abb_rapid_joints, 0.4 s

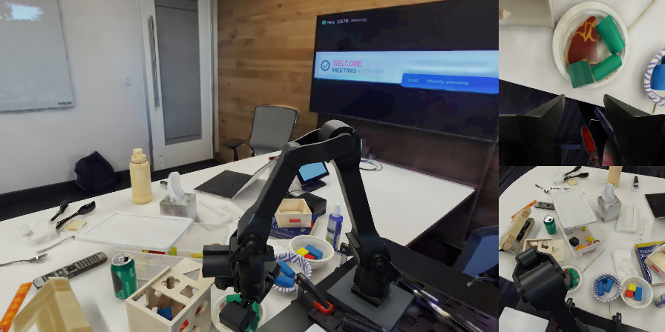R joints 49 113 46 -26 12 33, 199 170 95, 12 -18 -98, 26 -94 21, 49. Camera -177 565 659, 68 -66 -34, -69 -73 3
MoveAbsJ [48.7,113.0,45.9,-26.3,12.3,33.3], vmax, fine, tool0;
g_MoveTo 49.4;

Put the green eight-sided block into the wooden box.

MoveAbsJ [47.1,120.9,45.1,-17.9,13.0,31.0], vmax, fine, tool0;
g_MoveTo 50.6;
